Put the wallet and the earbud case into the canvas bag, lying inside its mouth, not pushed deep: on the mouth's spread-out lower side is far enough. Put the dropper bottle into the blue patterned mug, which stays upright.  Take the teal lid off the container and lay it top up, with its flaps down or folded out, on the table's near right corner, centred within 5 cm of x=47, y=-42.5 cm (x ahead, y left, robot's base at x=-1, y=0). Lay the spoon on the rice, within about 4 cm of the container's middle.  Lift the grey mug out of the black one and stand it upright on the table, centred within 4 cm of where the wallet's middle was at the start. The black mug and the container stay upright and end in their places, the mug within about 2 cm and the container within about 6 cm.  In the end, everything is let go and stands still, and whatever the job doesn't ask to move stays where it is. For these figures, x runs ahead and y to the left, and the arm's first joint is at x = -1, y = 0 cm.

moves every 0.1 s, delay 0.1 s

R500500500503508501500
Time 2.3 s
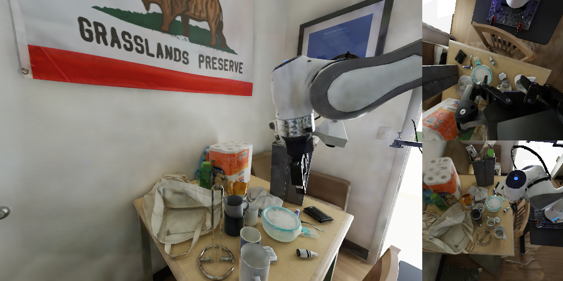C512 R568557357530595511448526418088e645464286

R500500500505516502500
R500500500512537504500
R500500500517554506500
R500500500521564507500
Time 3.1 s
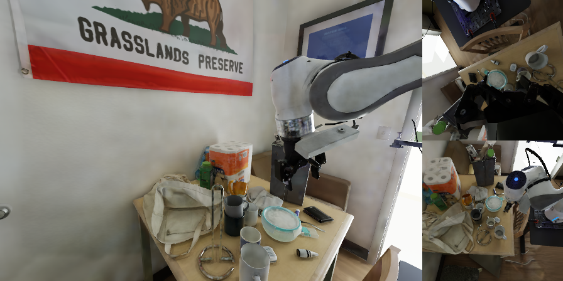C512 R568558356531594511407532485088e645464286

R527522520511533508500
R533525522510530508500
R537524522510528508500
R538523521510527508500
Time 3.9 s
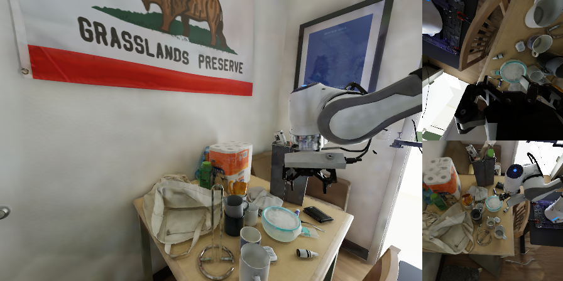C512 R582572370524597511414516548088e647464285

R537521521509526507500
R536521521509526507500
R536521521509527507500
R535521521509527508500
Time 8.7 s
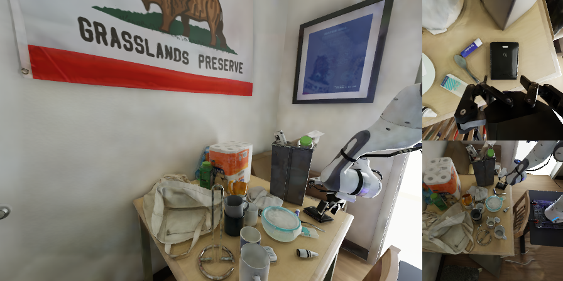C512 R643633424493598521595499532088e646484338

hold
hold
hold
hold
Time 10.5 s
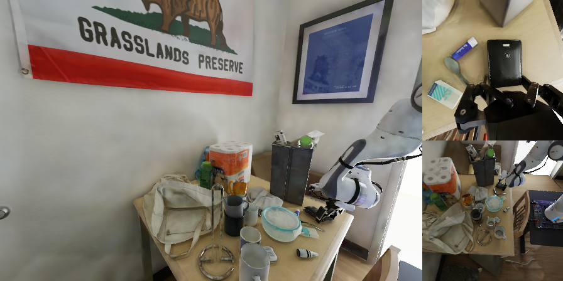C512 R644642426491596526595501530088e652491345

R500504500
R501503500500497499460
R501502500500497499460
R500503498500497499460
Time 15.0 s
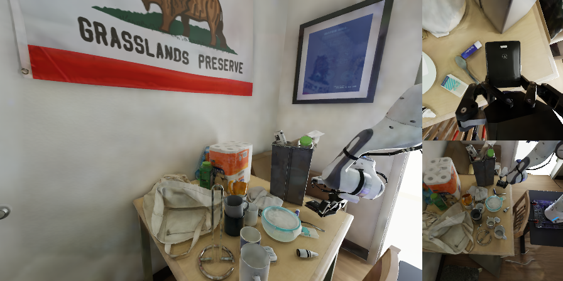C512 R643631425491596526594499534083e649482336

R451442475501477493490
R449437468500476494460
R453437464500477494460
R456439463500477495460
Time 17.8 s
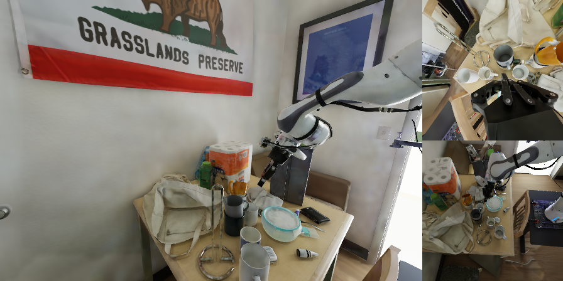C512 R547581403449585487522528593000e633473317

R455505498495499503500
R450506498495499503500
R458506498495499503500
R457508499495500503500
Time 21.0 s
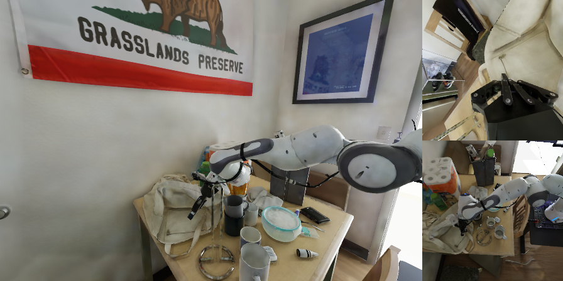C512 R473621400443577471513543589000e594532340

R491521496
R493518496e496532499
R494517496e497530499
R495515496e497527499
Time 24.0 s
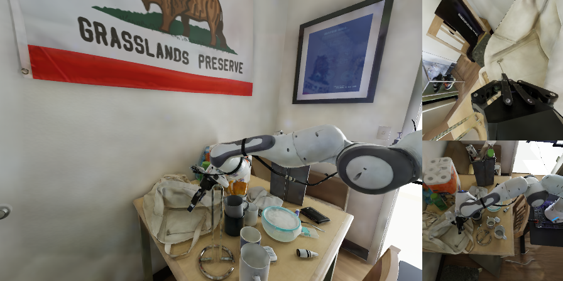C512 R474612405443578473515543589000e595530341

R564462490499503494500
R563469490500503494514
R562472491501503495500
R562475493502504495510
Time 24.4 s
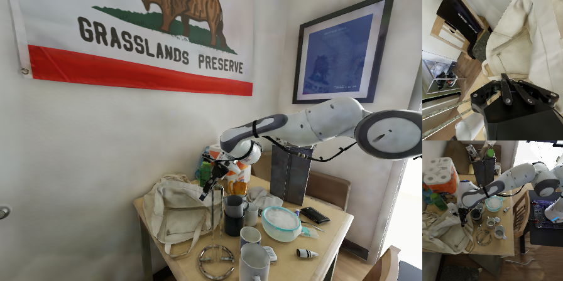C512 R488600405447580473520542588008e603511339

R562477494503504495500
R548484494503503497500
R548487495503503497508
R550490497504504497508
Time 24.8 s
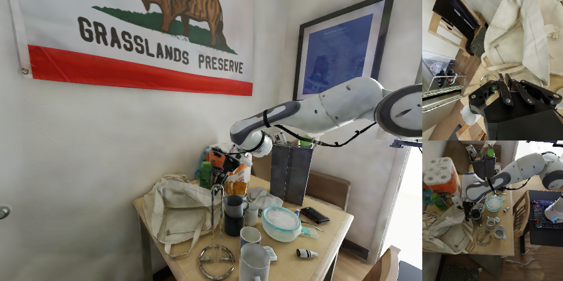C512 R501594405450583475525541588014e609499336

R556493500504505497514
R560494502505505497508
R549495500504504498506
R549497500504504498512
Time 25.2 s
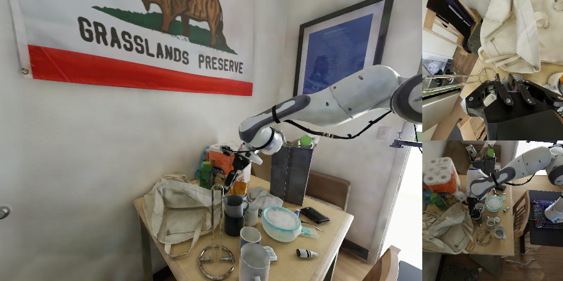C512 R513592406453585478530539587030e613492333

R550499500504505498512
R555501501505506497509
R548501501505505498500
R550502501504505498511
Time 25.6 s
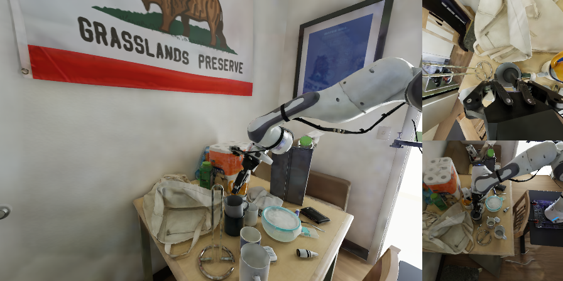C512 R525593407455587480535538586042e618487330

R552503501504505498511
R556505503504506498509
R548504502504505498500
R548504502504505498512
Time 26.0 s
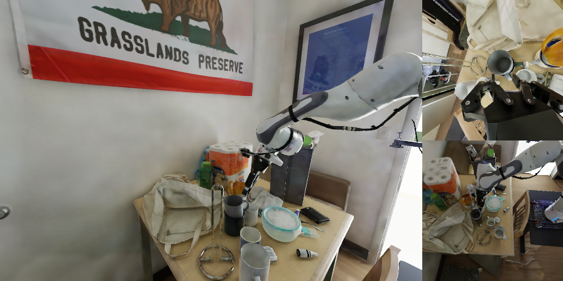C512 R537596409457588483540536584053e621484328

R549505502504506498512
R554507502505507497509
R547505501505506498500
R548505501505506497514
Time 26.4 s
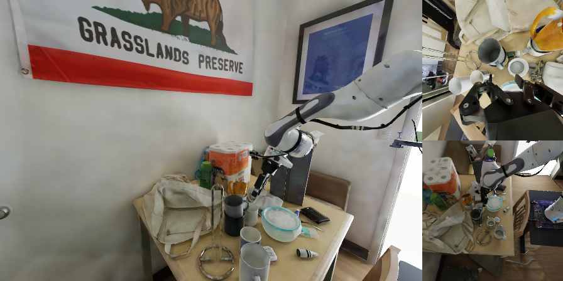C512 R549599410459590486546534582065e625481327

R550505501505507495514
R554507503505509494512
R546504502504508495500
R547505501505510495509
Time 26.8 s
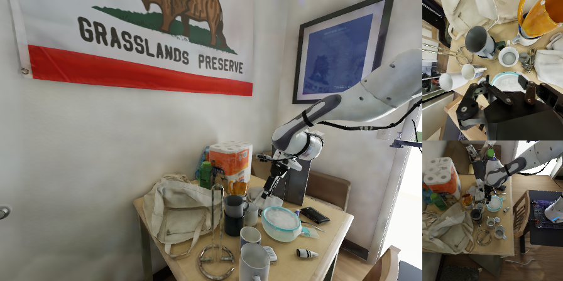C512 R561602412462592490553530579080e627479325

R549505502506511494509
R554507502506512493507
R544503500505510494500
R544503500506510495500
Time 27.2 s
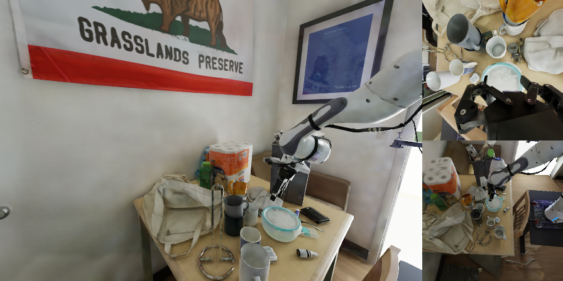C512 R573606414468595495561525575088e629478324

R545504501507510495500
R551506501508510495500
R554507501508510495500
R555507501508510495500
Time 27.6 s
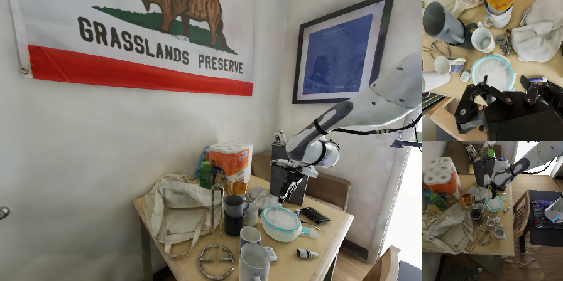C512 R584610416473596502568518571088e631477324

R555506501508510496500
R555505501508510496500
R556505501508510497500
R556505500507511497500
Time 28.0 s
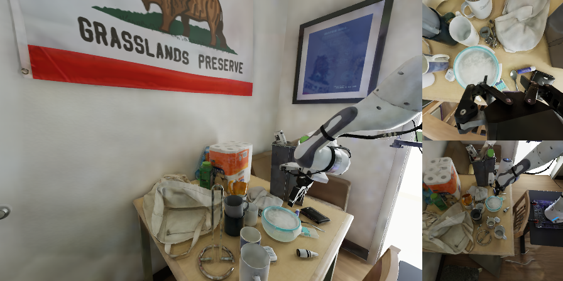C512 R598614418478597509575511565088e632477324

R555505500506511498500
R554505501506513498500
R554506502505514498500
R553508503505515498500
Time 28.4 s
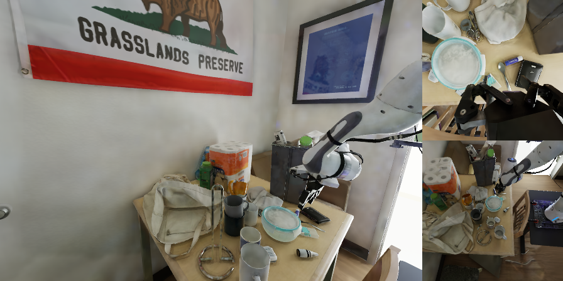C512 R613618419483597515582506557088e634477325

R553511504504516498500
R552515505504516498500
R548517505504516498500
R539514504503513498500
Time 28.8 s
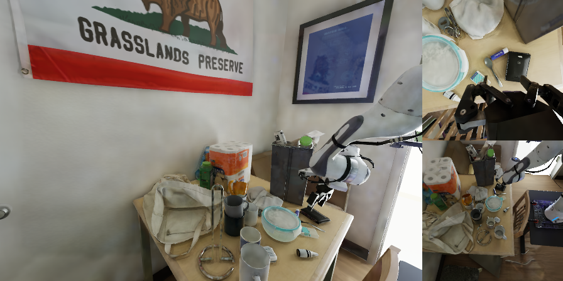C512 R626622421487597518589504545088e636478327

R531515504503510498500
R525514505503508498500
R522513506504507498500
R519511507504506498500
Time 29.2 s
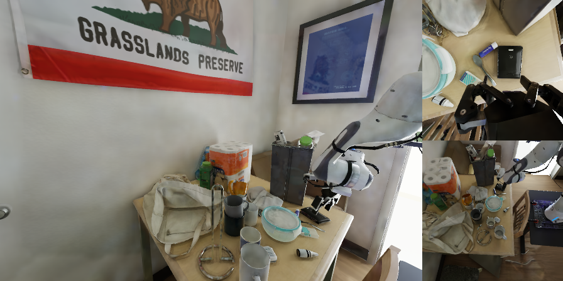C512 R634627421490598519593502537088e636480331

R516508507504505499500
R514507507503503499500
R512506507503502499500
R512506507504502499500
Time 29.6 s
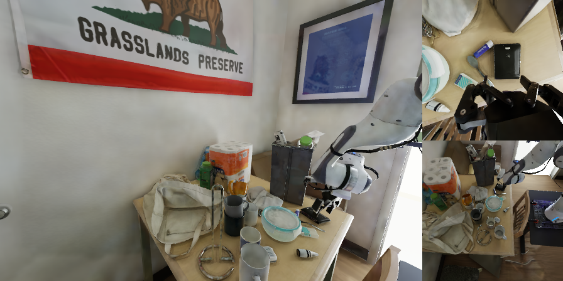C512 R636630422491598519594502533088e635483334

R511507506504501499500
R511507506504501499500
R511504505503501499500
R511501505503501499500
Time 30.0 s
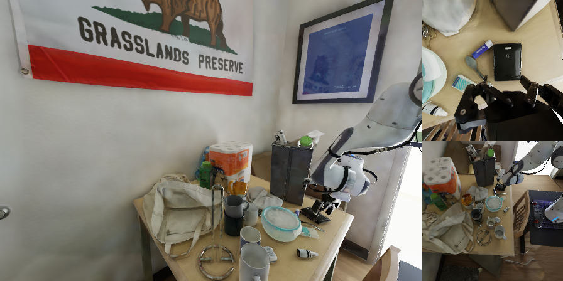C512 R636633422491598520595502532088e635484336

R511498505504501499500
R510497504504501499500
R511496503504501499500
R511496503503500498500
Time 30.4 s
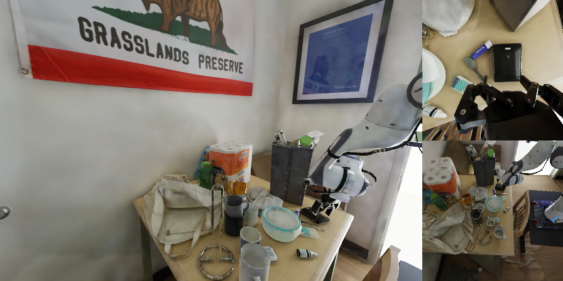C512 R636634423491598520595502532088e635485337

R510497501
R507498500
R504499498
R503499497
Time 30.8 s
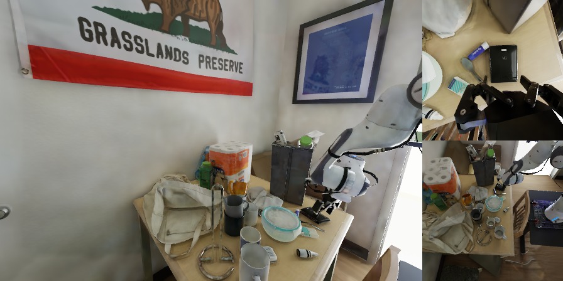C512 R638633424492597522595500532088e636485337

R502500497
R501500497
R500499498
R499499499
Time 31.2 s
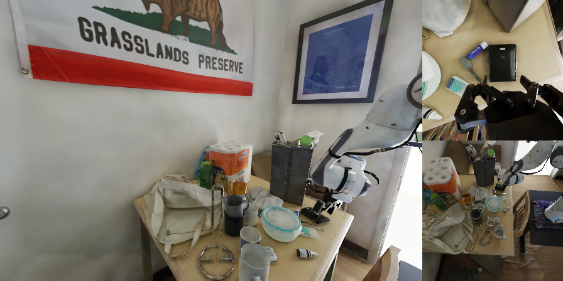C512 R639633424493597522595500532088e636485337

R498498499
R498498499
R499499499
hold
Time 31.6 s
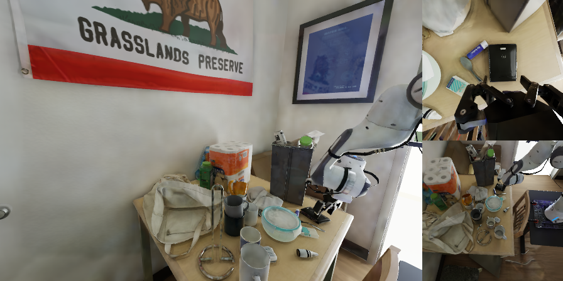C512 R639633424493597522595500532088e635485337

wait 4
R500503502500499501500
R501507503500497501500
R501511504500496501500
R500515506500497501500
R500519507
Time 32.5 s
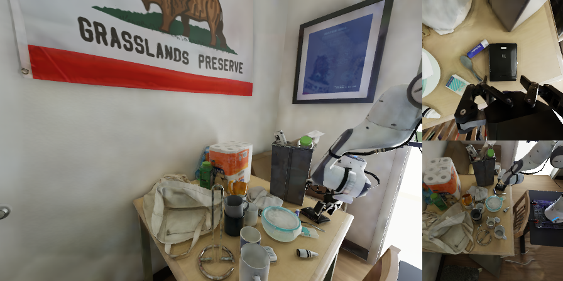C512 R639634423492597522594500534088e636485337

R499522509
R498524511
R498524512
R498523513
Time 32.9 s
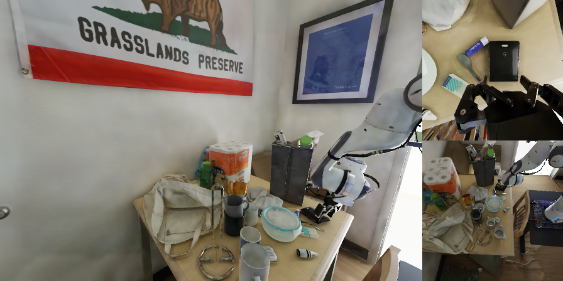C512 R639637423492597522594500535088e637487339

R498521512
R498517512
R498515511
R498512510
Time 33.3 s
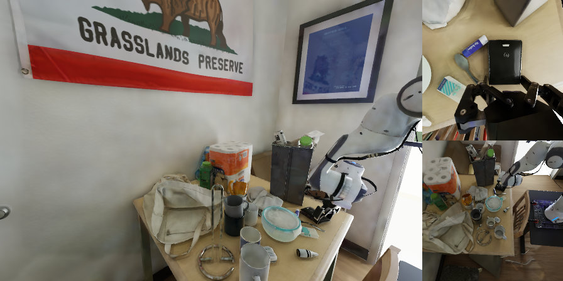C512 R639641424492597522594500535088e637490342

R498510509
R499509508501499501460
R499509508501499501460
R499508507500500501460
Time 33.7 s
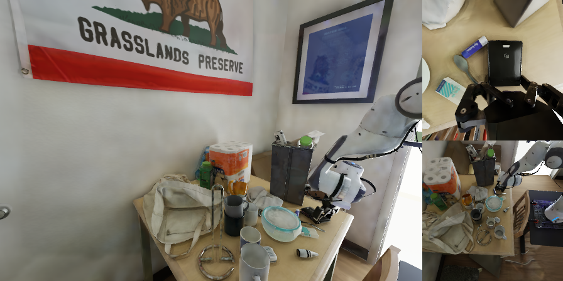C512 R639641425492597522594500535083e637490343

R498508504500500500460
R498508503499500500460
R498508501499500500460
R498508501
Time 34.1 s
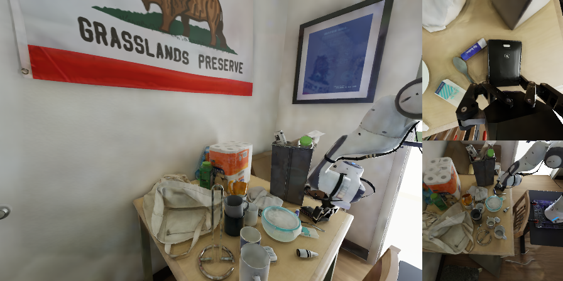C512 R639641426491597523594500535080e638490343

R498508501
R498508501
R498508500
R499498498
R500488496
R501474493
R502461490
R500463489
R497468487
R497478484
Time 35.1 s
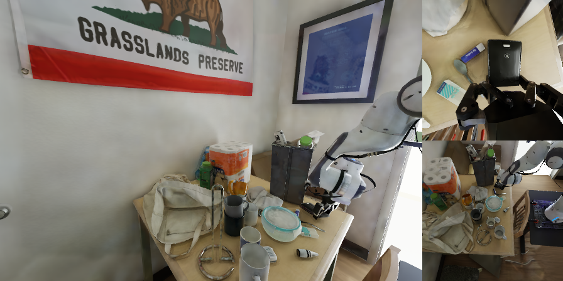C512 R640637428493597524593498536080e636489341

R498485483497500501490
R499488484
R499488485
R498488488
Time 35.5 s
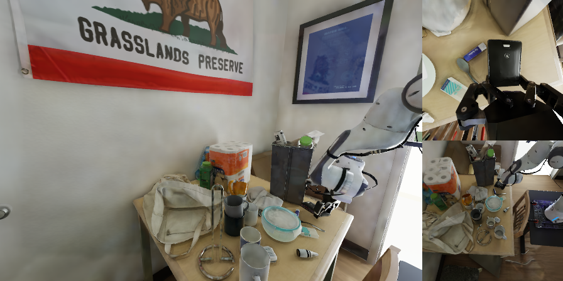C512 R640635426492597523593499537080e636486339

R498489493
R498492496
R499496499
hold
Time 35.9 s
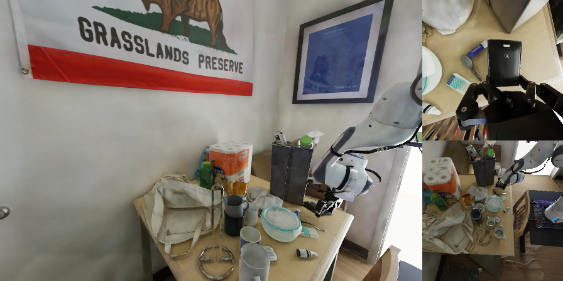C512 R639631423491597522593500536080e636484336

R501502502
R501503503
R501503503
R501503503
R501503503
R501503503
R501503503
R501503503
R500502504
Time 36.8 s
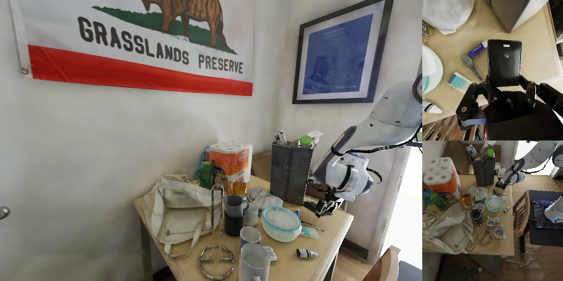C512 R639631423491597522593500536080e637483335

R500501504
R500500504
R500500502
hold
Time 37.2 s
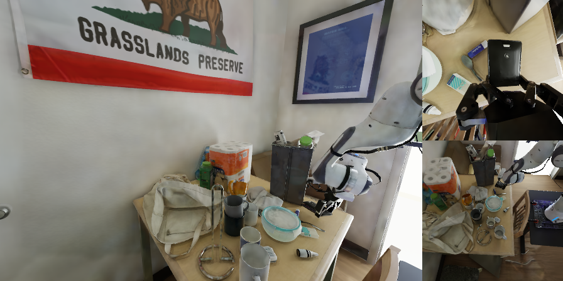C512 R639632424492597522593500536080e636484336

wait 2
R495497499500499500490
R490493498500497500490
R482488496500495500490
R475482493500494500490
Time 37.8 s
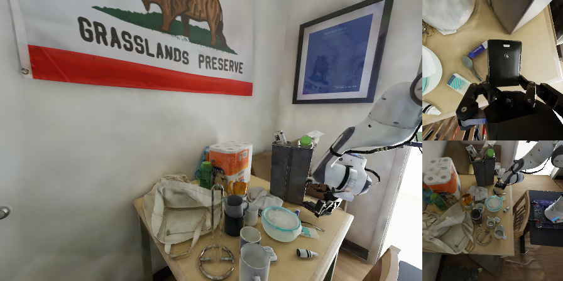C512 R638632424492597522593499538080e636484335

R467476490500492501490
R462471487499491501490
R459468483498490502490
R458466480498489502490
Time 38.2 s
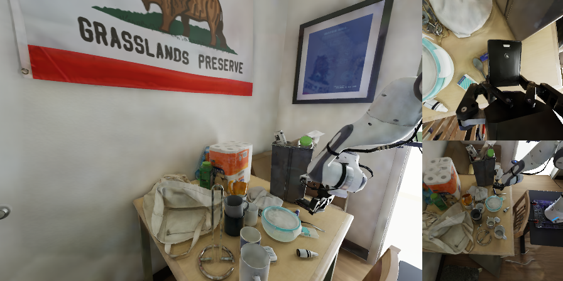C512 R629627425491597522589498546080e633482332

R458466478498489502490
R458468477498489502490
R458470477498489502490
R459472477498489502490
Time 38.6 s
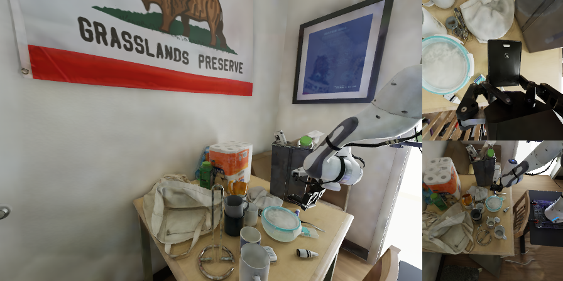C512 R616619422488597520582499557080e632478326

R459474478497489502490
R458474478497490503490
R465477481497492503490
R464476483497492503490
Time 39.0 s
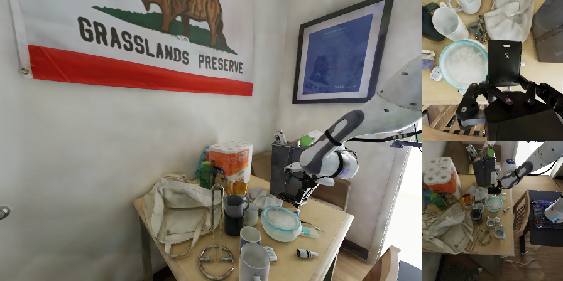C512 R603613418485597517575500566080e632475321

R461476485496491504490
R457474486496491505490
R464478488496493504490
R463479488496492505490
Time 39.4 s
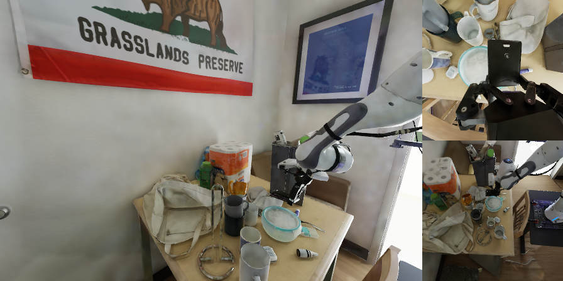C512 R592608415481597512570504572080e632474318

R461479488495491506490
R455478487494490508490
R462480489495491508490
R460480490494491510490
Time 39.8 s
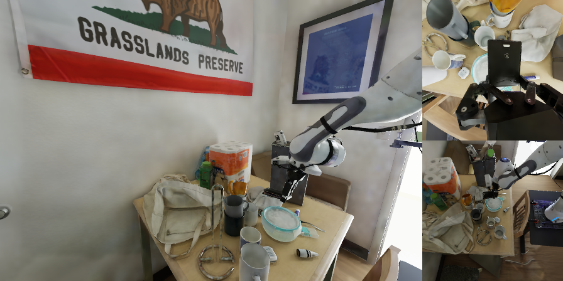C512 R582603413477597507564510577080e631474317

R458481490494489511490
R453480490493488512490
R461484493495490510490
R459486494496491510490
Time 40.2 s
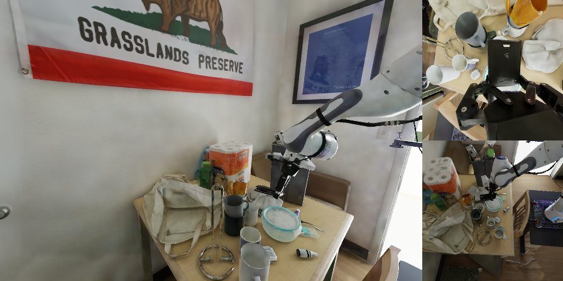C512 R571598410469595499555519581080e631474317

R456488494496491509490
R450487493495490510490
R458490495496492508490
R457490496497493508490
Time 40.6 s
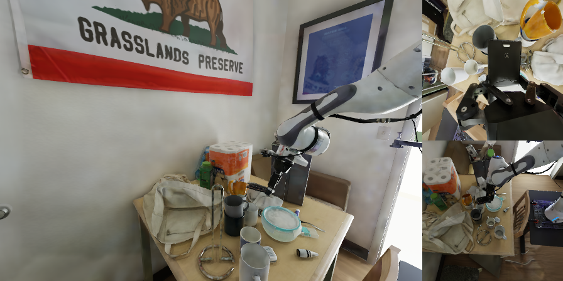C512 R561594408464593494548524585080e629475318

R455490496497494507490
R449488494496494508490
R457490495497495507490
R455492495497496506490
